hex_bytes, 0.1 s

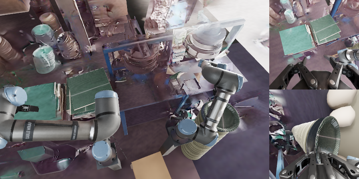R 731 1179 631, 0 76 -65, 0 -65 -76, 14. L -578 746 340, 2 95 31, 100 0 -4, 88. Camera 1261, 0 85 53, 100 0 0

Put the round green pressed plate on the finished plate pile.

8027E28347D88007FDFFF800800800800800800006
